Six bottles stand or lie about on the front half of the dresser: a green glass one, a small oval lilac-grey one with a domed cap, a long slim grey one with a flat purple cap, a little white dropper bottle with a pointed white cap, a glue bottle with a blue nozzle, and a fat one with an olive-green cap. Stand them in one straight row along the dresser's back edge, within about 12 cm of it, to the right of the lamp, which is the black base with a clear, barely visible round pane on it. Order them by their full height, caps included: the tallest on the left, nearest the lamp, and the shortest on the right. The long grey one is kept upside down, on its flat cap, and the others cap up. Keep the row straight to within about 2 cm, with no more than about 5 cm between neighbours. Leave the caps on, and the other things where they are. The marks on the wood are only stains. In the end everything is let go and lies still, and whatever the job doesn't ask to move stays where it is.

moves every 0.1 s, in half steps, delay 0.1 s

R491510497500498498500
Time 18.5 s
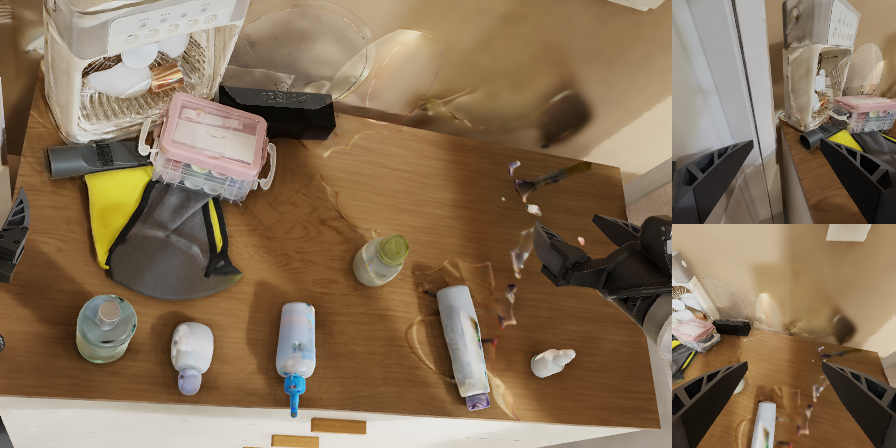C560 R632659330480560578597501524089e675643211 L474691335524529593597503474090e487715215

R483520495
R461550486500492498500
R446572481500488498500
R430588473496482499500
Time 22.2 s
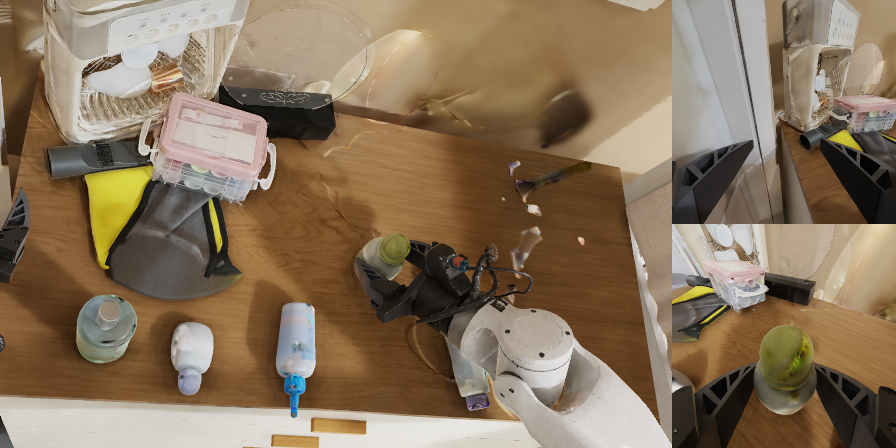C560 R592705332453559565582501558055e672657230 L474691335524529593597503474090e487715215

R503430504
R503452504
R503482504
hold
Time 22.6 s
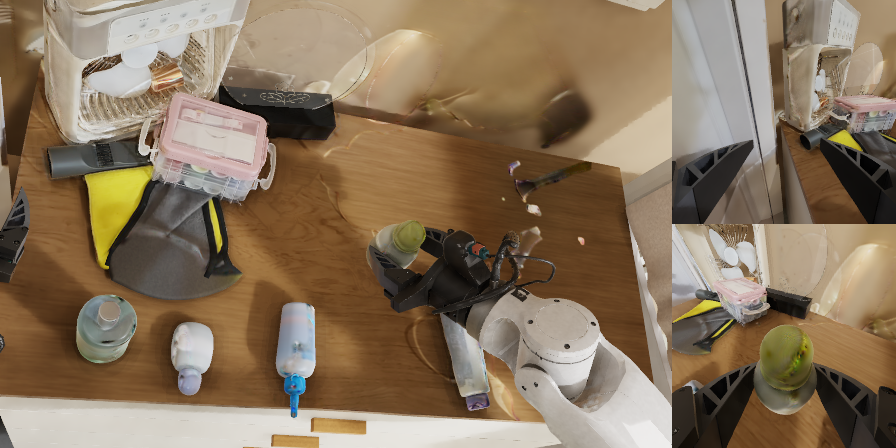C560 R592696332453559566582501558055e673655230 L474691335524529593597503474090e487715215

hold
R511494506500504498490
R520488513500508498490
R553490536502520498490
R582498553499530496490
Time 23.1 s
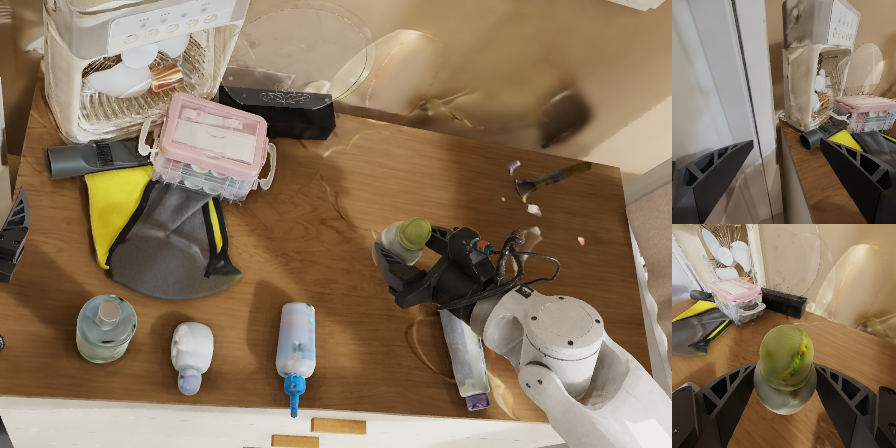C560 R596695335458560569585500552055e673655230 L474691335524529593597503474090e487715215

R600506564499530496490
R603508568501526496490
R605512567502524498490
R603514566502520500490
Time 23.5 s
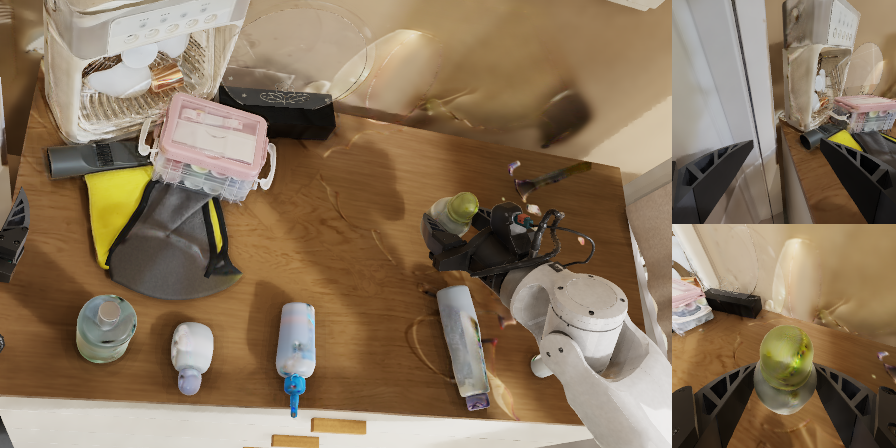C560 R618697348475561575594497534055e672656232 L474691335524529593597503474090e487715215

R605518567502518502490
R605520567502518502490
R595518559500516502490
R584516552501512504490
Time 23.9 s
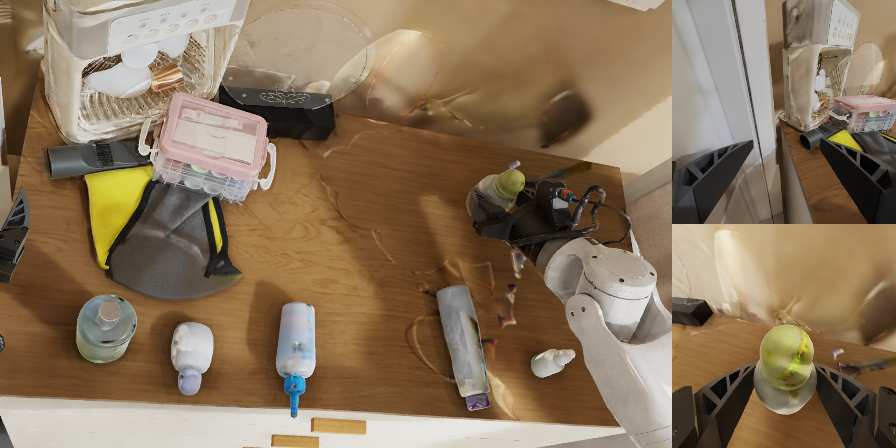C560 R639701361483560578597498522055e671657235 L474691335524529593597503474090e487715215

R569512545501508504490
R557512535500508502490
R541508527
R532506523500504502490
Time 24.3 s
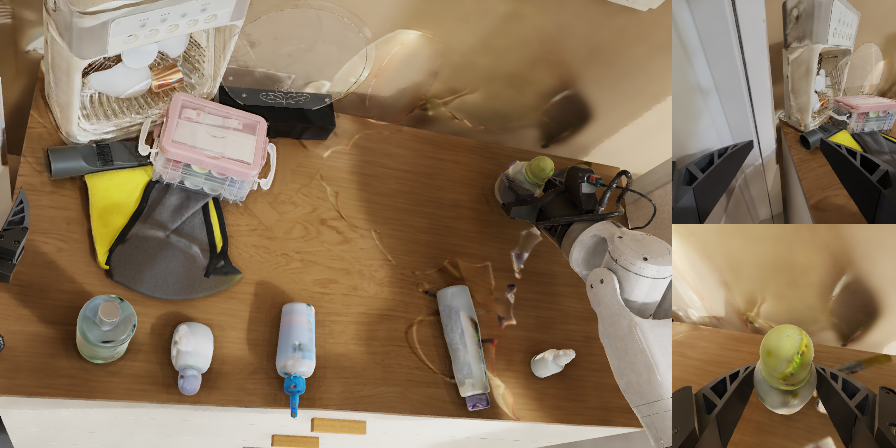C560 R651703369486559579598499518055e669659240 L474691335524529593597503474090e487715215

R519512515
R506520509
R499522504
R498520502
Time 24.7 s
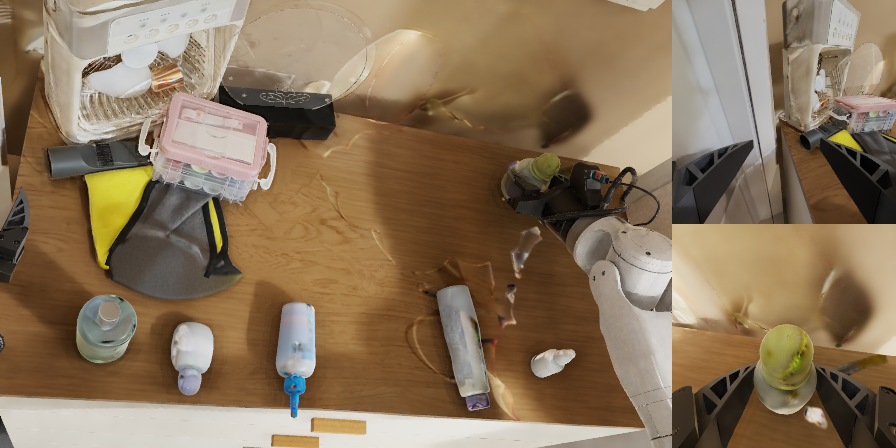C560 R653706371487559580599500516055e668660242 L474691335524529593597503474090e487715215

R498510500
R498506498
hold
hold
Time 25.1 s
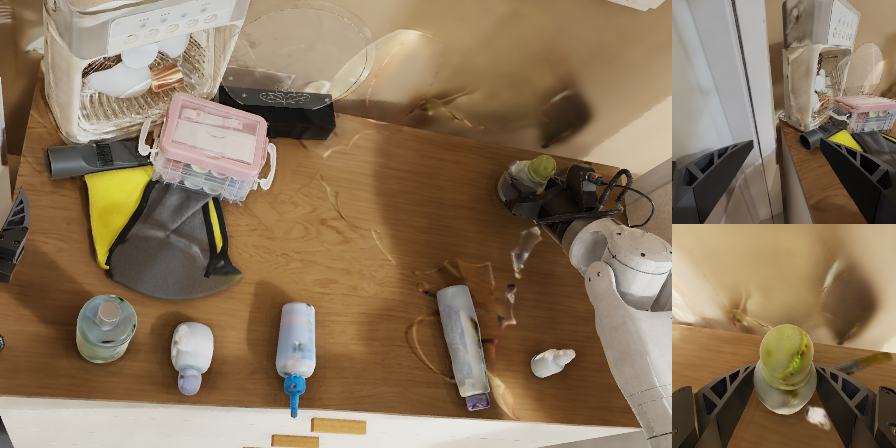C560 R653707371487559580599500516055e668660242 L474691335524529593597503474090e487715215

R498500500500498500514
R498500500500498500513
R500500502500500500511
hold
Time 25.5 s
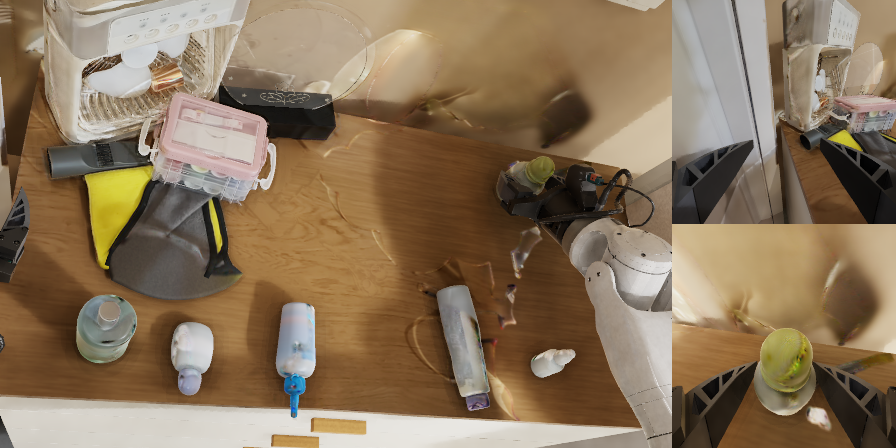C560 R653707371486559580599500517067e668660241 L474691335524529593597503474090e487715215

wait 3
R502488487
R504474477
R508462464
R507456456
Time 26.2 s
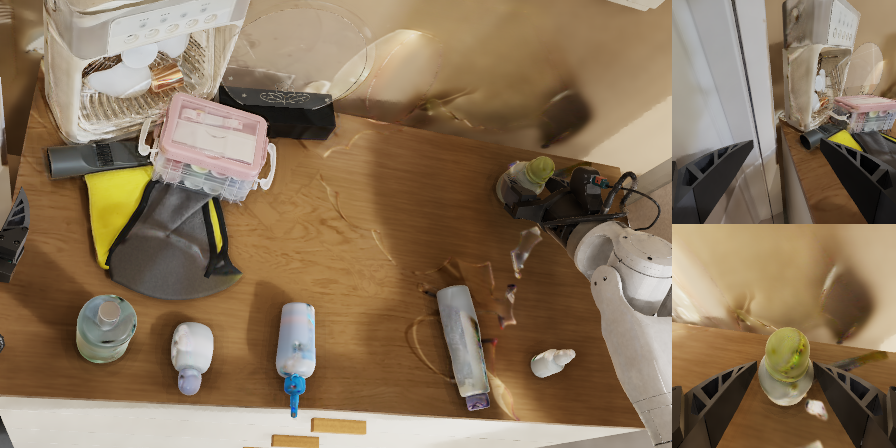C560 R653703367486559579599500517067e670658237 L474691335524529593597503474090e487715215

R504466428502498500500
R500478407504496501500
R505490386
R509496375
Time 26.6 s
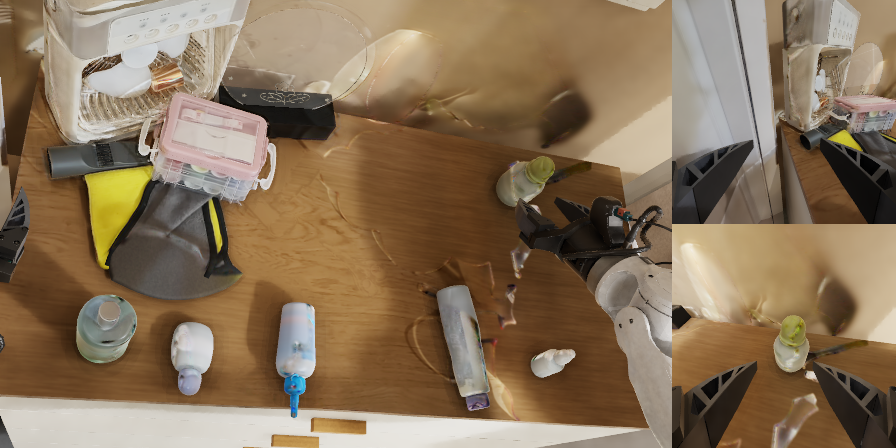C560 R653697350484557581598501519067e674649221 L474691335524529593597503474090e487715215

R512502370500498498500
R514506372
R516510369496498499500
R516508369
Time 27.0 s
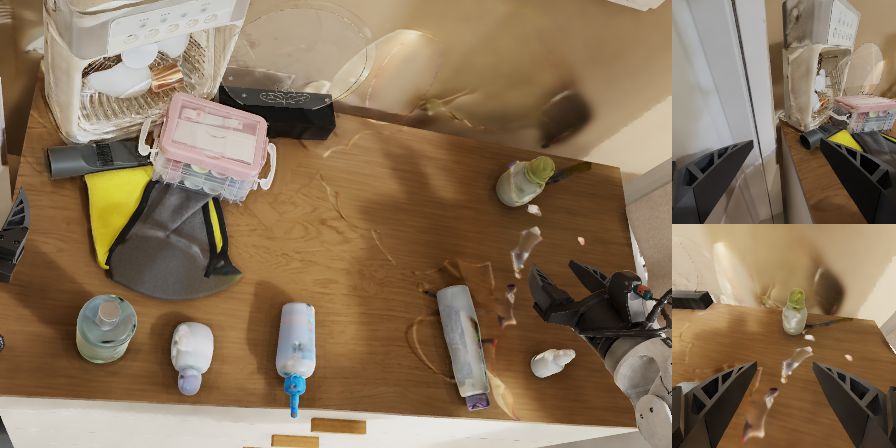C560 R655698325483556581598501521067e672634199 L474691335524529593597503474090e487715215

R520508371
R523512372497500496500
R524512378495500497500
R522510382
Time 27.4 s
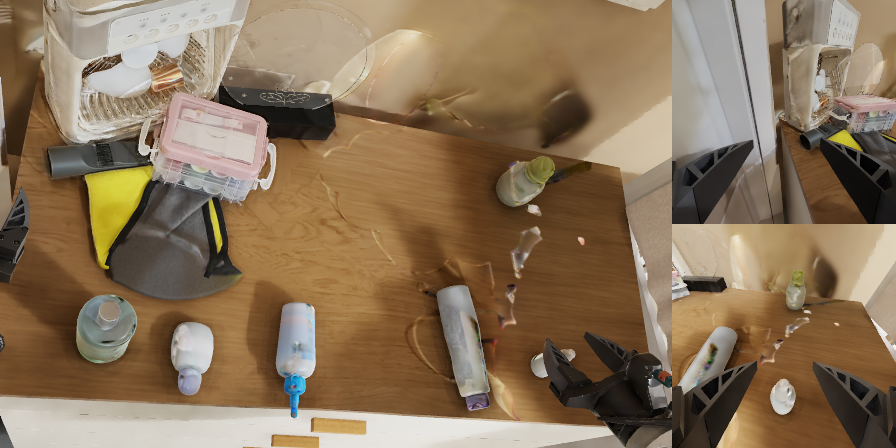C560 R659699300482557580598500522067e663622182 L474691335524529593597503474090e487715215

R516512428
R507516472496500501500
R497508494
R500504498
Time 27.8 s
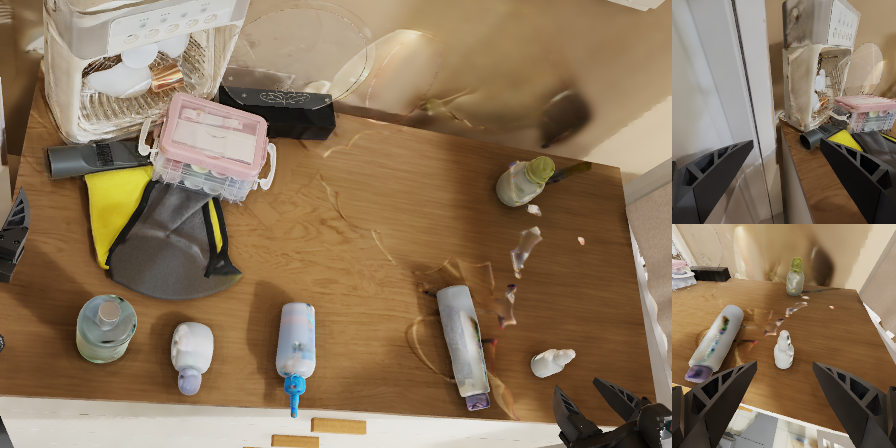C560 R661701291482559579598500522067e658618176 L474691335524529593597503474090e487715215

hold
hold
R497508509
R495514519
R492524536
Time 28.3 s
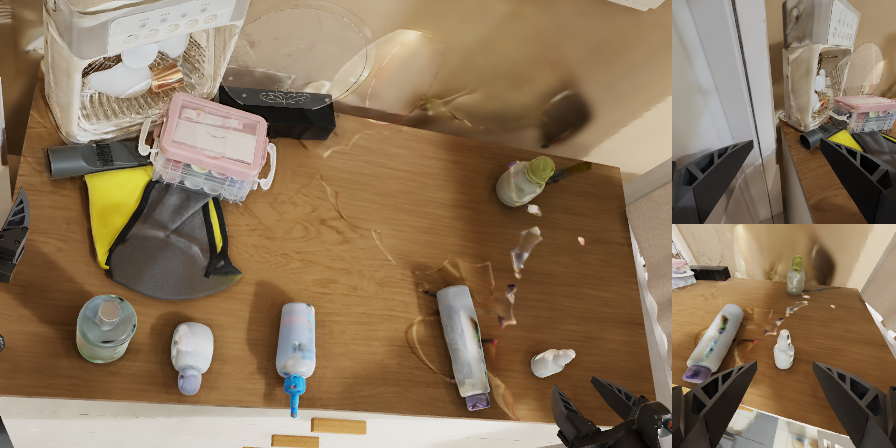C560 R660702292482559579598500522067e660619178 L474691335524529593597503474090e487715215

R490530546
R487530545
R490526538
R493520530
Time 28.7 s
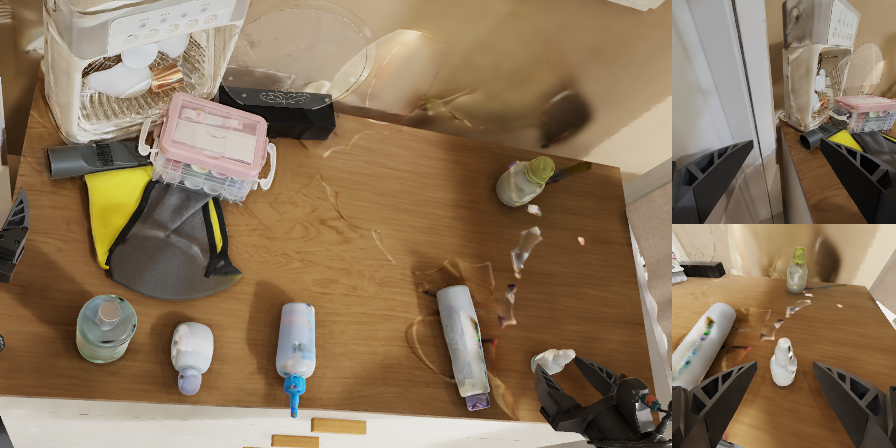C560 R659708301482559579598500522067e665624185 L474691335524529593597503474090e487715215

R494518523
R498510513500500498460
R499502504500500500460
R500498502500500500460
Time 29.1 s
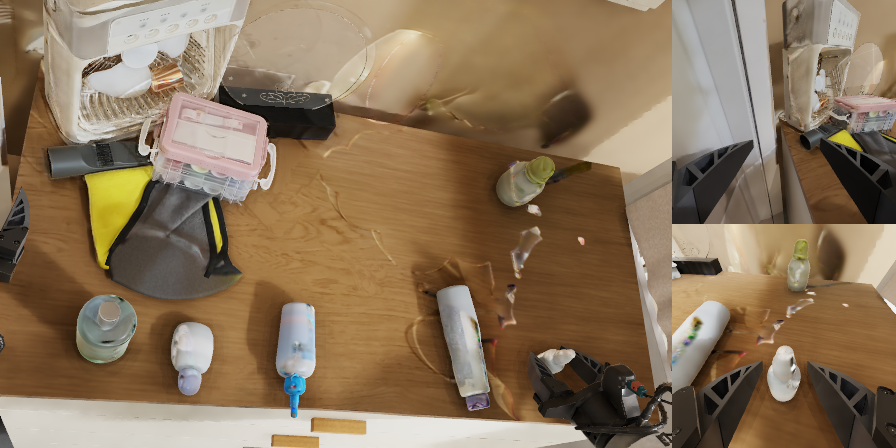C560 R658711304482559579598500522035e668627188 L474691335524529593597503474090e487715215

R500500502500500500466
R500500502500500500468
R500498500500500500468
R500498500500500500469
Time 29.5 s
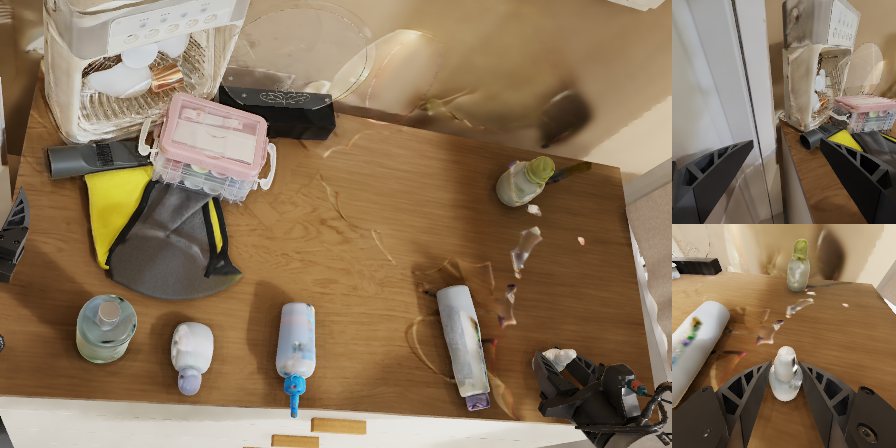C560 R658710304482559579598500522033e667626187 L474691335524529593597503474090e487715215

R500484500
R500468500
R500444502
R500430500
R500452502
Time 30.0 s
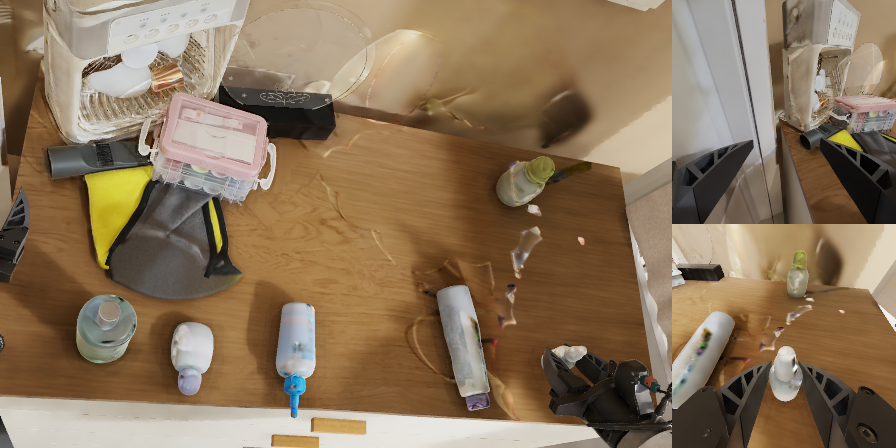C560 R658701303482560578598501522033e666625185 L474691335524529593597503474090e487715215

R500484502
hold
hold
R506496511500504500490
R512492522500506498490
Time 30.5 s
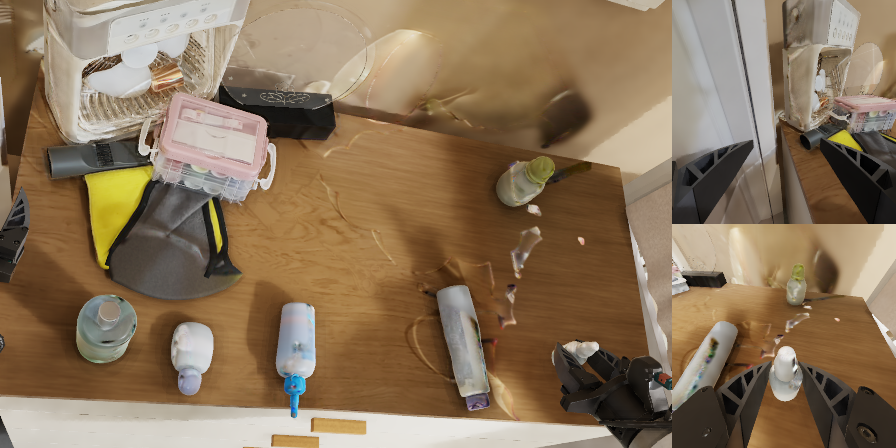C560 R659699304483560579598500521033e666625185 L474691335524529593597503474090e487715215

R535498559500512498490
R554506588500518500490
R557510608500516502490
R558510614500514502490
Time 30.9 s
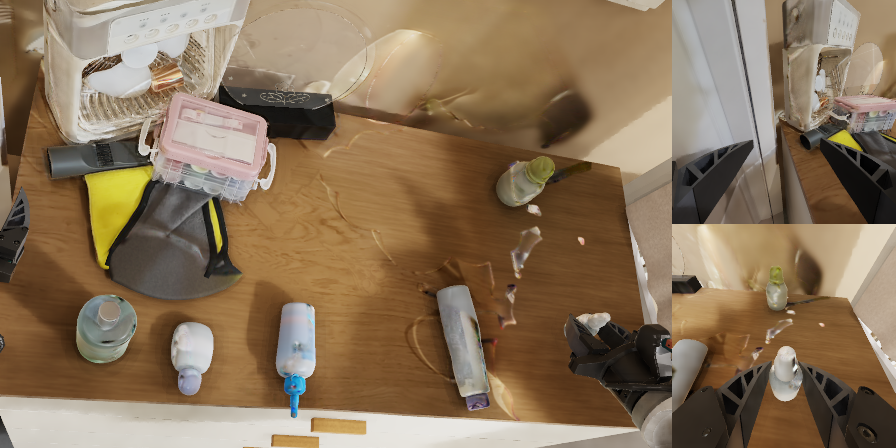C560 R668700319492561579599500510033e671632195 L474691335524529593597503474090e487715215

R560508615500516502490
R558508616500514502490
R555506618503514504490
R553506619503516504490
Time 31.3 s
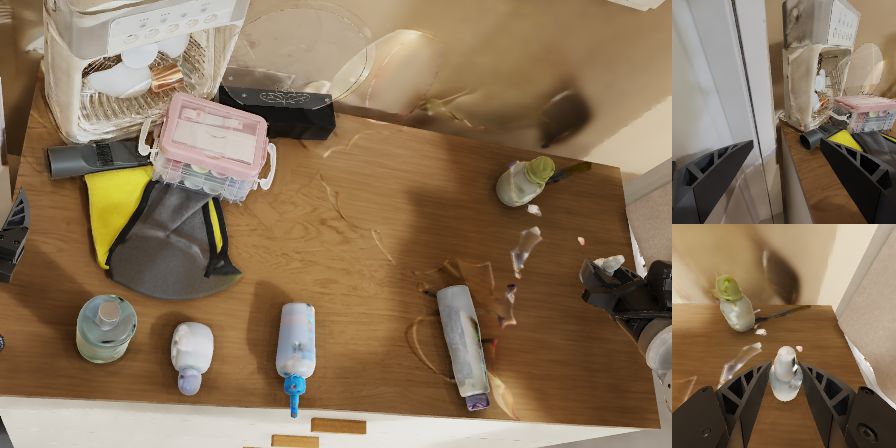C560 R681703342500561579600501500033e674646215 L474691335524529593597503474090e487715215

R548506612502516502490
R543502606504516501490
R533502586504516499490
R524504567502514500490
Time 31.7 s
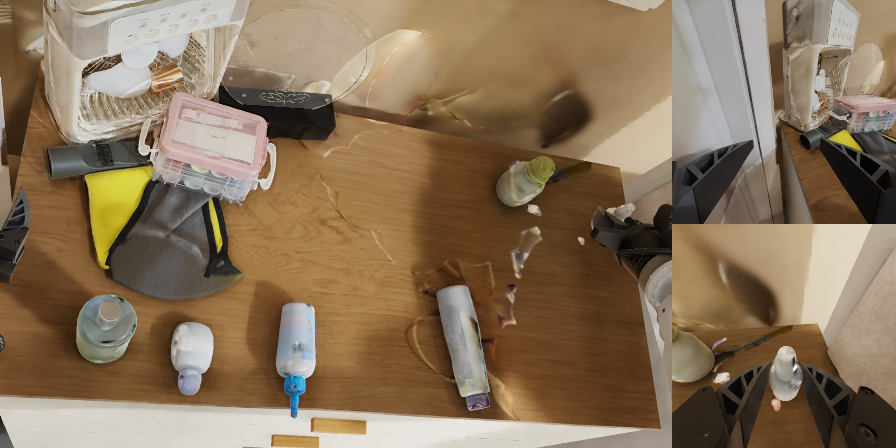C560 R690704363509560580599501488033e671656233 L474691335524529593597503474090e487715215

R516510548502512498490
R512512534502510498490
R505518519
R504522510
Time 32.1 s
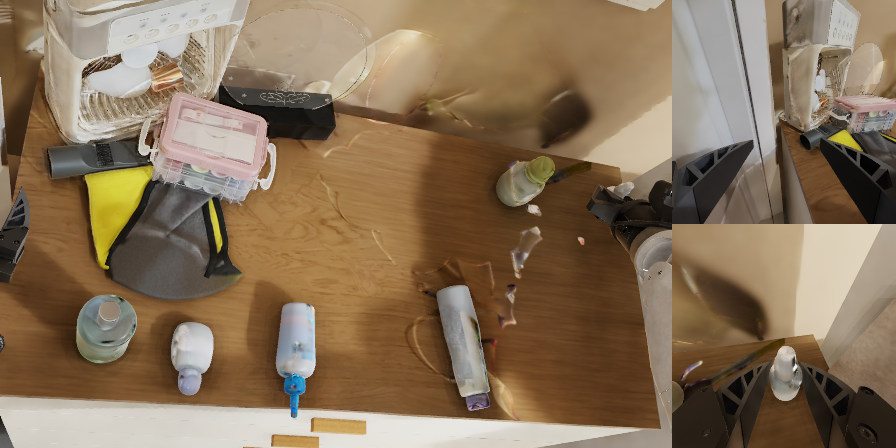C560 R693707370515559580598500482033e668660242 L474691335524529593597503474090e487715215

R501524504
R498522502
R498512500
R500506500
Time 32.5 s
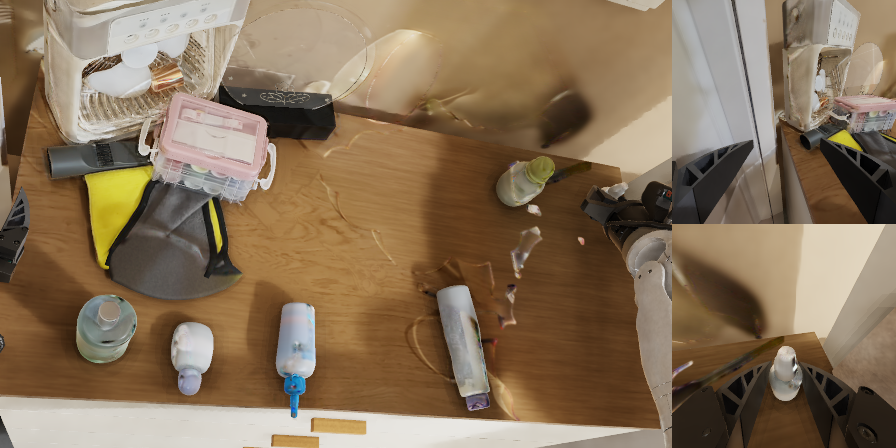C560 R693710371515559579598500482033e667661243 L474691335524529593597503474090e487715215

hold
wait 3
R500500500500500500514
R500500500500500500513
R500500500500500500510
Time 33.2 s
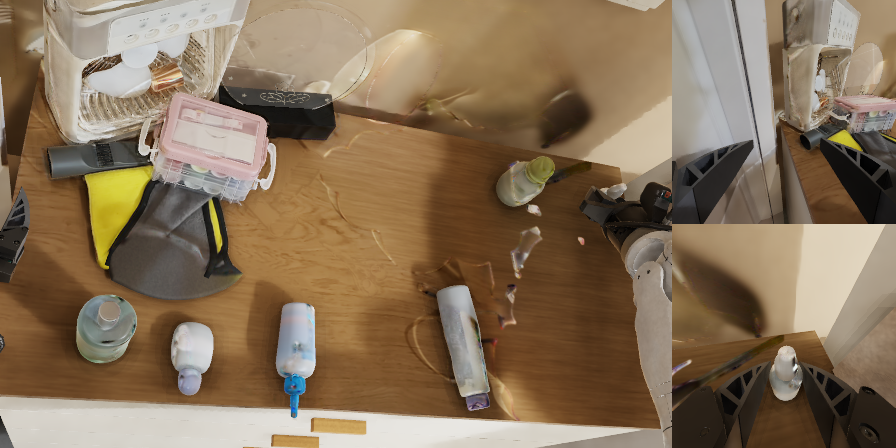C560 R693710371515559579598500482043e667661243 L474691335524529593597503474090e487715215

hold
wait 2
R498486488
R496472476
R497456462
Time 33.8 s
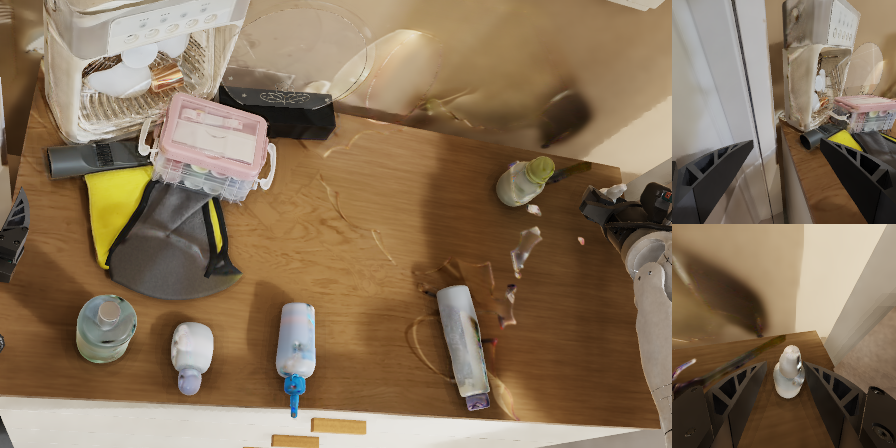C560 R692708369515559579598500482044e668660241 L474691335524529593597503474090e487715215

R495448456500498500500
R466454455494486503505
R438464456487476506505
R405474466485468509530
